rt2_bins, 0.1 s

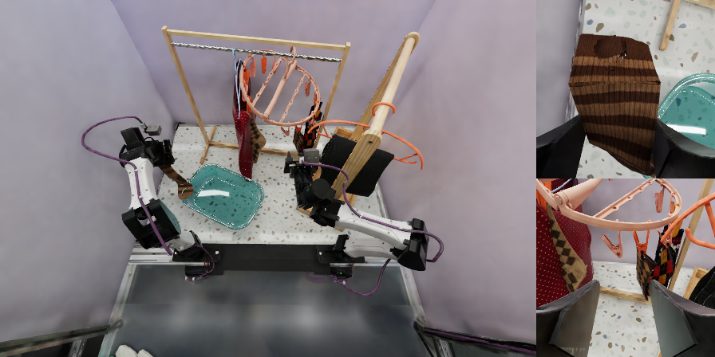R 270 -94 380, 98 9 15, 9 -100 2, 52. L 348 450 219, 68 8 -73, 13 -99 1, 63. Camera -169 8 973, 49 0 -87, 1 -100 1

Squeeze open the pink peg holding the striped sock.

0 128 128 128 128 128 128 105 135 128 119 127 132 127 190
